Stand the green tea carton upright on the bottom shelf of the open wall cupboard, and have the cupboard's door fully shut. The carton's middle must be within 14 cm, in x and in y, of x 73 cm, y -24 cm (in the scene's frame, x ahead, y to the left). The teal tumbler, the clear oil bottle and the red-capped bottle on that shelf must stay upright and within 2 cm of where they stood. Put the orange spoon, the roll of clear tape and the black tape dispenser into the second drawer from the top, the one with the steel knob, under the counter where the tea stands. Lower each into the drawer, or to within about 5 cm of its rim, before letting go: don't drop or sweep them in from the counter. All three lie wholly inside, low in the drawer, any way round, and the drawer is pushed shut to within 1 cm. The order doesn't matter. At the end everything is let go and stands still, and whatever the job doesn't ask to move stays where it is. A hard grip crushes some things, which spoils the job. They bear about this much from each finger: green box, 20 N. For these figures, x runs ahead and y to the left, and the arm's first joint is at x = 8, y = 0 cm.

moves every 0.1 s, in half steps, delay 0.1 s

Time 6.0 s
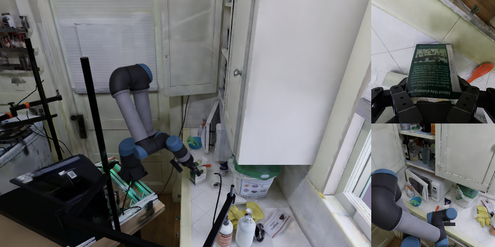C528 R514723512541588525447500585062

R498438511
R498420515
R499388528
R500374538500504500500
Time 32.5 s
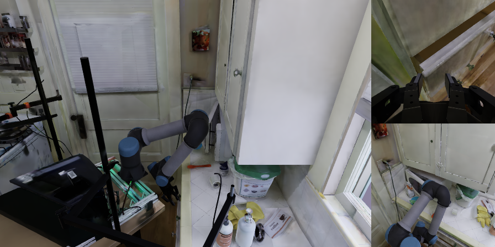C528 R481803526553571454432504427036

R462494500512514519500
R458494500511514521500
R455494501510514522500
R451494500510514525500
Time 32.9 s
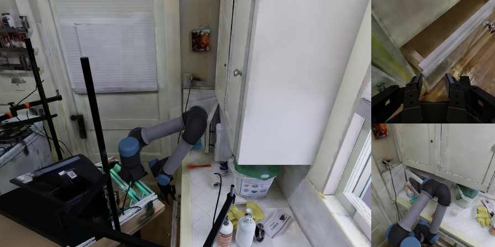C528 R473802527539581456426500433036

R448494501508514526500
R448494501506512525500
R448494501504510524500
R449494499504508521500
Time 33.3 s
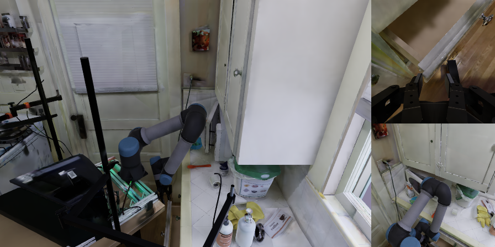C528 R464801527522588458422490438036

R450494497502508520500
R452494499500506519500
R453496500500506519500
R461496499501504514500
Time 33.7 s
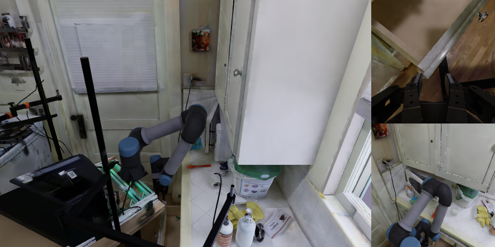C528 R455800527510590458421482441036

R465498500502506513500
R473498498501504510500
R478498498501504510500
R489498498
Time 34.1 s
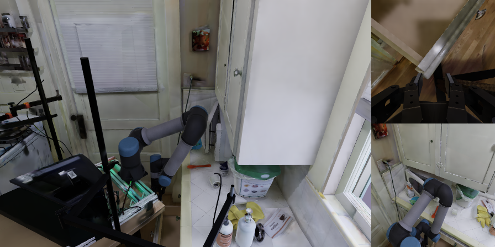C528 R450800527502591459421477443036

R494500499
hold
hold
hold
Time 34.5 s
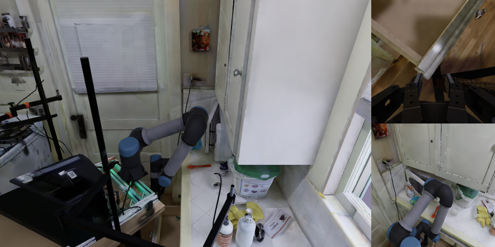C528 R449800527501591459421476443036

hold
R500486507
R501472517500498500500
R515446526504490500500
R532434529506484501500
R556406532511474502500
